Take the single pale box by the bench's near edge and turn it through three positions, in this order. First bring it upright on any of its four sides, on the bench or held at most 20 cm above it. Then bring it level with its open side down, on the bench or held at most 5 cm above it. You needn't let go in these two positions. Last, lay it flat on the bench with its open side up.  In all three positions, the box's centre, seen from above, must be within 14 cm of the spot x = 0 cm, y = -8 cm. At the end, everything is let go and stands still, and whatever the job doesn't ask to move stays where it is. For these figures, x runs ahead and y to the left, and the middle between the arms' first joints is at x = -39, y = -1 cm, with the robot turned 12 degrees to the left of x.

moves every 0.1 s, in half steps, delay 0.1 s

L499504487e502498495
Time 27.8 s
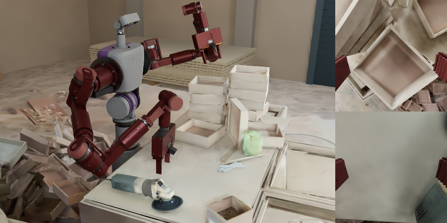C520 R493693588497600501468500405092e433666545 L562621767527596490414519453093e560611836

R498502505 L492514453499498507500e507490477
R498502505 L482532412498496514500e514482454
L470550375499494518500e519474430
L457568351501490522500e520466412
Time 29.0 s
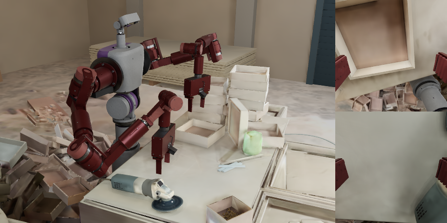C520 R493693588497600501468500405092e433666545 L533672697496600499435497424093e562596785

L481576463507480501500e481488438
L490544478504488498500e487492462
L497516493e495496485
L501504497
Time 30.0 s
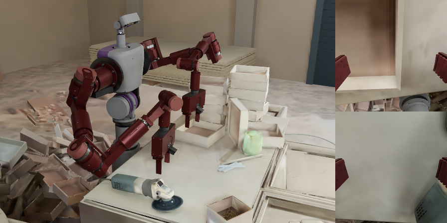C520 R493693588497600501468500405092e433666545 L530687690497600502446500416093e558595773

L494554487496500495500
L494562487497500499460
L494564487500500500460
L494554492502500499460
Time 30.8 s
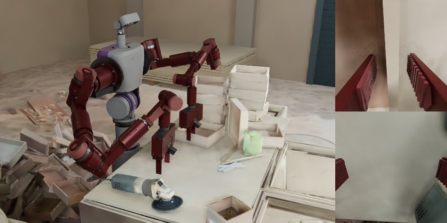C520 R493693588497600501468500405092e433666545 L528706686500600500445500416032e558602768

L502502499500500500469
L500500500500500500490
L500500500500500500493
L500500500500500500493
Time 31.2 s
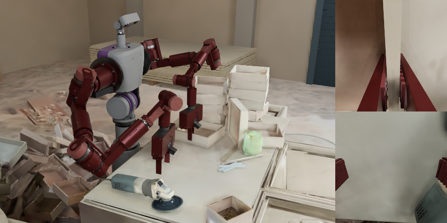C520 R493693588497600501468500405092e433666545 L528706686500600500446500416008e558603767

L500500500500500500493
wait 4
R502496505503502497500 L501496497
R505494511507502492500 L499490498
R509486520514504483500 L497476497
R511480530522508475500 L496464495
R515476537528510470500 L493450490
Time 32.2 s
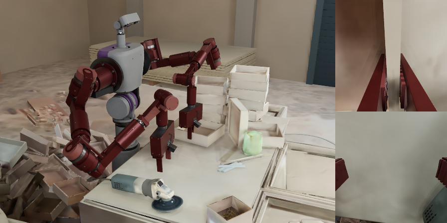C520 R495690592509599511466514407092e426667544 L527702686500600500446500416008e558600767

R516472541530510469500 L488440488499502498493
R515470542532512468500 L485432487499506498493
R515470544533512467500e403518509 L483428486500506500493
R515472544533512467500e397516514 L484430485500518500493
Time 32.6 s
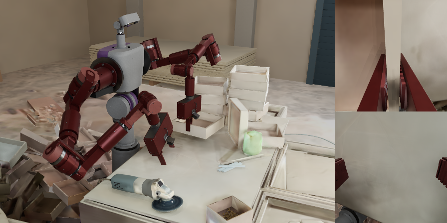C520 R499683602535588532466544417092e408669544 L524689683500600500443500418008e556595766

R515472544534510469500 L487434486500530500493
R514470546535510471500 L492440486500546500493
R515470548538512472500 L496446486500560500493
R515470548539512476500 L497452488500566500493
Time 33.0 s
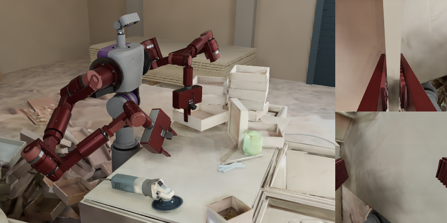C520 R503677610554570547473568432092e390671548 L522677681500600500422500437008e554591765

R516468550542512477500 L497452488500570500493
R518466553545508478500 L497458488500572500493
R517466556546506479500 L498466490500572500493
R517464556546506481500 L498474495500572500493
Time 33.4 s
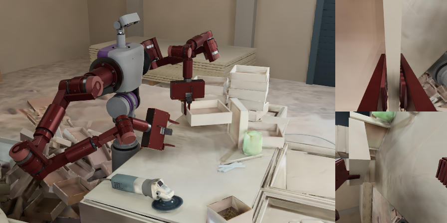C520 R507670622568541561483589458092e376676557 L522668679500600500401500487008e553591763

R518464553546504481500 L497480497500572500493
R517466547543502483500e495578596 L497484497500572500493
R515470542539502485500e503570595 L497486499500574500493
R511478530528500489500 L497488499500566500493
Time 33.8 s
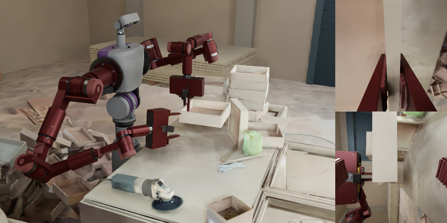C520 R511661633574507567498600492092e373691574 L521663678501600500413500549008e553593762

R506488519517500494500 L499488498498554501493
R503494507507500497500 L499492498500536500493
L499496498500522500493
L500498500500512500493
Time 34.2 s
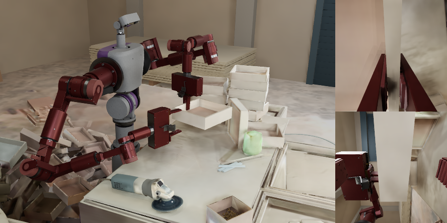C520 R512660635574500568500600499092e373696582 L521661678501600500431500572008e554595761

hold
hold
hold
R505500506
R512502512
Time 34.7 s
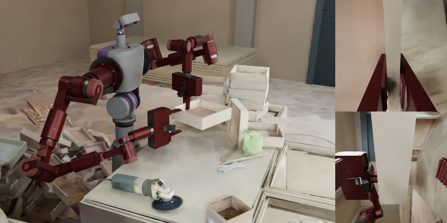C520 R512660636574500568500600499092e374696582 L521661678501600500432500573008e554595761

R523502522
R534502531
R538500535
R538500535
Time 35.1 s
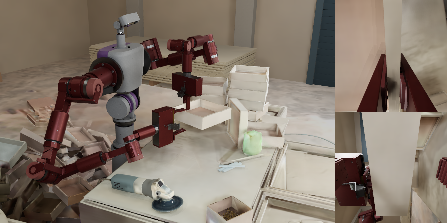C520 R518661642574500568500600499092e381699583 L521661678501600500432500573008e554595761

R529500526
R519498518
R508498507500500500460
R501500502500500500460
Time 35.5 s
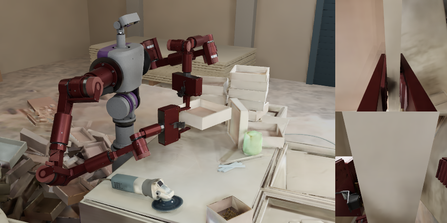C520 R523661645574500568501600499082e387702584 L521661678501600500432500573008e554595761

R500500500500500500460
R500500500500500500460
R500500500500500500460
R502500499500500500460
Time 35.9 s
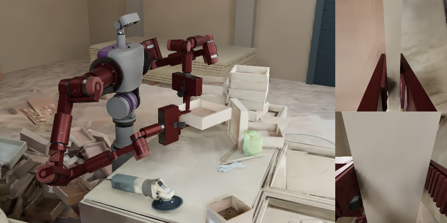C520 R523660646574500568501600499056e387702584 L521661678501600500432500573008e554595761

R500500500500500500460
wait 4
L500498500500500500533
L497498499500500500533
L500484500500500500517
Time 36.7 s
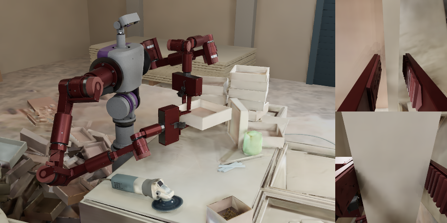C520 R523661646574501568500600499056e387702584 L521661678501600500432501573032e554594761

L500470500
L502448505500498500500
L503434512500496500500
R500504500489502490490 L510432533500490500500
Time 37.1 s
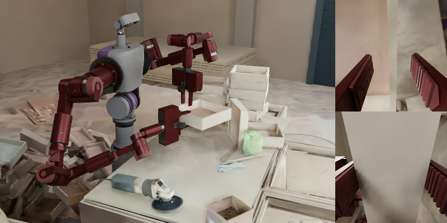C520 R523661646573501568500600499056e387702584 L521654678501600500431500573040e553591763

R501508502478502479490 L518438549500486500500
R500516504460504465490 L525444565500480500500
R498520505445506452490 L528450577500476500500
R496524506439508447490e474506529 L531454583500476500500
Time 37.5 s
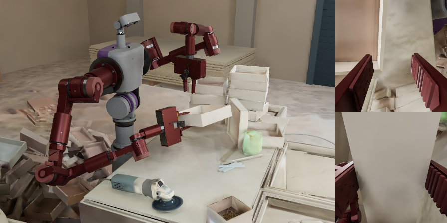C520 R523663646575501566521594475056e385702585 L525641689500600500423500564040e555585772

R497524508432508443490e473506532 L531454583500476500500
R499524507431508444490 L527458574500480500500
R499524507431508444490 L525462565500482500500
R497524508436508450490 L518472545499486498500
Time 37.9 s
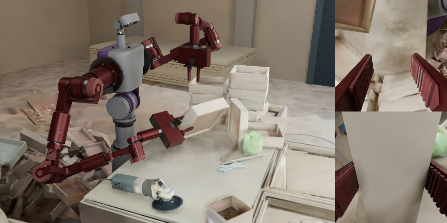C520 R523668647579501561552552432056e380702590 L531632706500600501413500550040e558582787

R499522507438508456490 L510482526497492499500
R498518505454504466490 L503492512
R497512503470502476490 L502498504
R500506500484502490490
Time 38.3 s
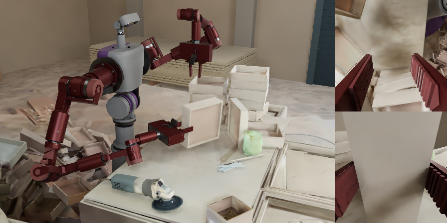C520 R522673649581500558558505419056e376702592 L533629711500600499411501546040e558581793

hold
Re499504513
R500500500499500498490e498506516
R499504503487502491490
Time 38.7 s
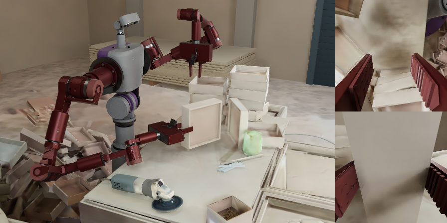C520 R522673648582500558558499418056e375702593 L533629711500600499411501546040e558581793

R499510503473502484490
R499516503454504470490
R499522503439504462490
R498526505429504460490
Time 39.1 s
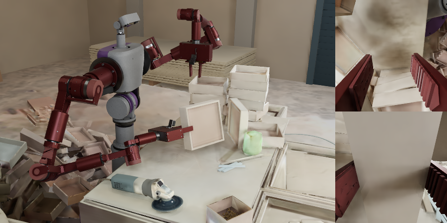C520 R522676649584501555551461423056e373701592 L533629711501600499411501546040e558581793

R499528507426504457490
R498530505426504457490
R498530505428504462490e487492495
R499530507431504468490e490494493
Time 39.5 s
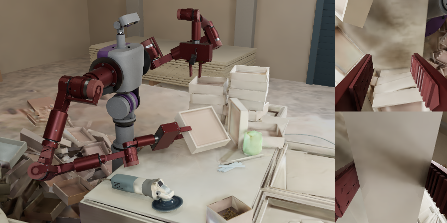C520 R522681650586504551532417454056e371699590 L533629711501600499411501546040e558581793

R499530507434504471490
R498530505445502476490
R498528505456502480490
R499526503471500489490
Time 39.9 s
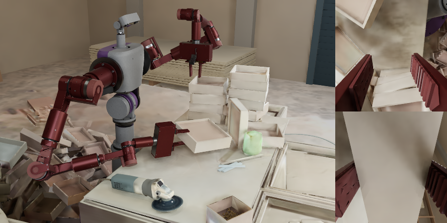C520 R521687651588509546512401495056e370698587 L533629711501600499411501546040e558581793

R501524502485500496490
R500516500495500498490
R500510500
R500504500e498504510
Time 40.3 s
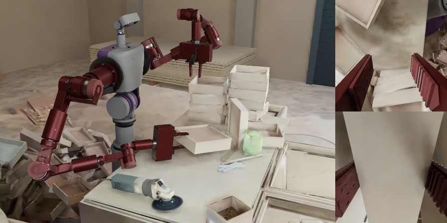C520 R521691651588510546509400504056e370697585 L533629711501600499411501546040e558581793

Re498506514
hold
hold
hold
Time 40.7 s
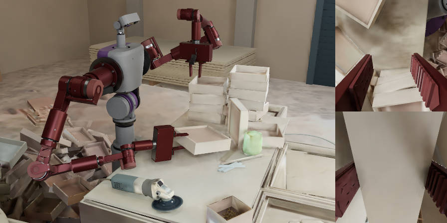C520 R521692651588510546509401505056e369697586 L533629711501600499411501546040e558581793

hold
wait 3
R500494500506500504490
R502486499514500507490
R502470499533500516490
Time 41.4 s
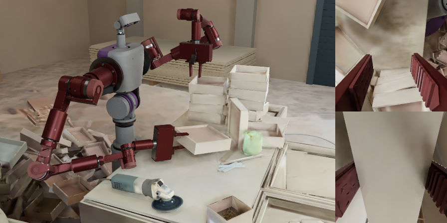C520 R521691651588510546511401502056e369697587 L533629711501600499411501546040e558581793

R499460498548500524490
R499454498561500532490
R501454497570500539490
R503456497577500544490
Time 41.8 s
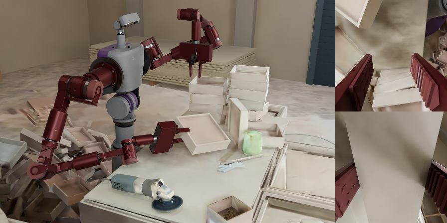C520 R521683651586510550531412464056e370701596 L533629711501600499411501546040e558581793

R501460497580500550490
R500468496581500553490
R502474495582500555490
R503486497584500561490
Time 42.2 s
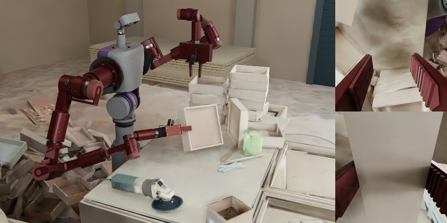C520 R521676651582511556556467424056e376706605 L533629711501600499411501546040e558581793

R501492497586502564490
R501502497583504568490
R501508497580504569490
R501522497574508567490
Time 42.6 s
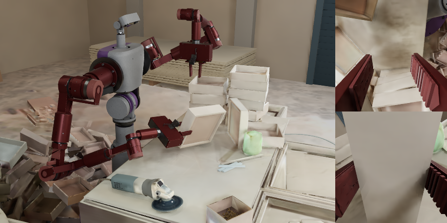C520 R521676650578513561549547427056e382709612 L533629711501600499411501546040e558581793

R501532497570510567490
R499538498565512565490
R499540498560512565490
R502542499545510550490
